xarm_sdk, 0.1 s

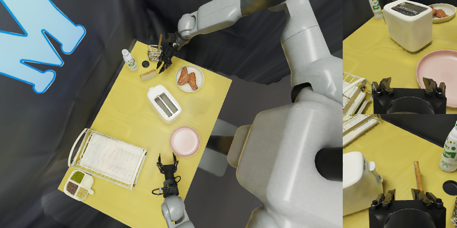R 610 -255 136, 33 57 -76, 75 -64 -16, 39. L 342 208 119, 43 -60 -68, -88 -45 -15, 79. Camera 364 87 953, 6 -14 -99, -91 -41 0
right.set_servo_cartesian([609.8, -254.7, 136.3, -168.1, -39.3, 41.6])
right.set_gripper_position(373)
left.set_servo_cartesian([342.2, 208.2, 118.6, -167.2, -46.1, -72.0])
left.set_gripper_position(748)

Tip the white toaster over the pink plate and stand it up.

right.set_servo_cartesian([597.3, -256.8, 132.0, -165.1, -40.8, 39.8])
right.set_gripper_position(379)
left.set_servo_cartesian([355.5, 204.7, 120.2, -165.7, -46.5, -76.1])
left.set_gripper_position(759)
